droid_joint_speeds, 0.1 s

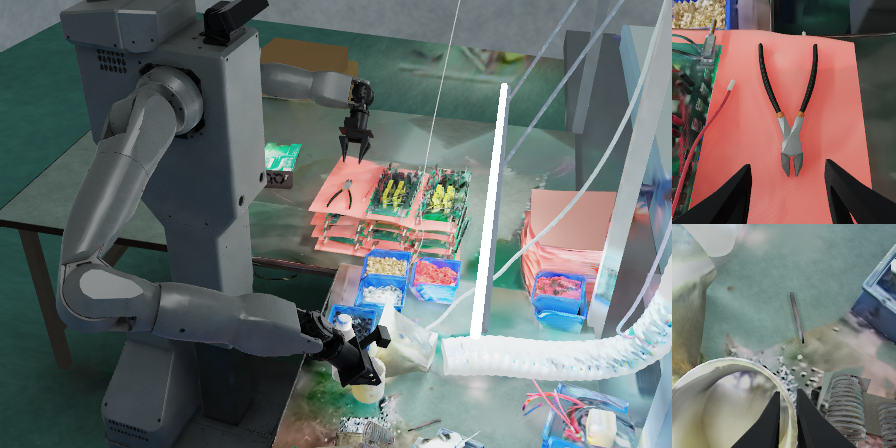R joints -28 -70 56 102 -66 -29 -1, 566 -327 156, 56 33 -76, 50 -87 -1, 10. L joints -50 44 40 -108 12 -11 90, 239 485 206, 7 -70 -71, -100 -9 -1, 45. Camera 881 -1455 1362, -28 78 -56, 94 34 0

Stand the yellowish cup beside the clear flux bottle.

[0.56, -0.31, -0.03, 0.42, 0.00, 0.37, -0.29, 1.00, 0.00, 0.00, 0.00, 0.00, 0.00, 0.00, 0.00, 0.50]
